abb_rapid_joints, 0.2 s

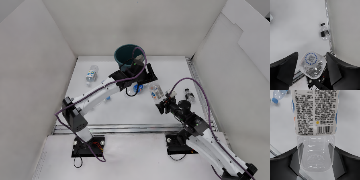R joints 32 28 26 -19 -2 0, 206 -165 178, 77 53 -36, 56 -83 0, 56. L joints -50 101 98 -30 -1 -54, 314 -100 277, 56 -62 -54, -16 -73 67, 67. Camera -109 10 854, 52 -2 -86, -2 -100 1
T_ROB_R: MoveAbsJ [31.9,28.0,26.3,-19.3,-2.0,0.4], vmax, fine, tool0;
T_ROB_R: g_MoveTo 55.7;
T_ROB_L: MoveAbsJ [-50.5,101.0,98.5,-30.2,-1.5,-53.6], vmax, fine, tool0;
T_ROB_L: g_MoveTo 66.8;

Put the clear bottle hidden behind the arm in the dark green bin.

T_ROB_R: g_MoveTo 48.5;
T_ROB_L: g_MoveTo 60.2;
